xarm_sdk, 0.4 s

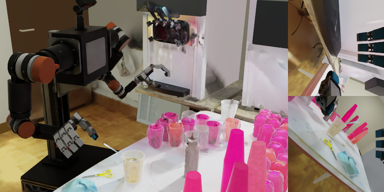R 278 -477 138, 78 0 -62, 1 100 2, 141, tips -102 -34 150, -163 -199 128, -134 -218 125, -105 -237 123. L 354 427 164, 72 16 -67, 28 82 50, 77, tips -102 54 142, -119 147 144, -91 163 142, -60 173 138. Camera 981 -1682 862, -32 88 -34, 94 34 0
right.set_servo_cartesian([277.9, -476.7, 138.0, 178.6, 51.7, 178.2])
right.set_gripper_position(842)
right.move_thumb(-101.6, -33.6, 149.5)
right.move_index(-162.5, -198.8, 128.2)
right.move_middle(-134.0, -217.9, 125.3)
right.move_ring(-105.1, -236.5, 122.9)
left.set_servo_cartesian([353.5, 427.1, 163.8, 143.5, 33.1, 139.3])
left.set_gripper_position(452)
left.move_thumb(-102.1, 53.6, 141.8)
left.move_index(-119.1, 146.8, 143.8)
left.move_middle(-91.2, 162.8, 142.3)
left.move_ring(-60.1, 172.6, 138.3)

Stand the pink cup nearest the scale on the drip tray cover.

right.set_gripper_position(841)
right.move_middle(-134.6, -218.8, 124.7)
right.move_ring(-105.3, -236.8, 122.7)
left.set_servo_cartesian([424.6, 344.9, 121.3, 158.1, 32.1, 137.5])
left.set_gripper_position(466)
left.move_middle(-91.3, 162.9, 142.4)
left.move_ring(-60.2, 172.8, 138.3)
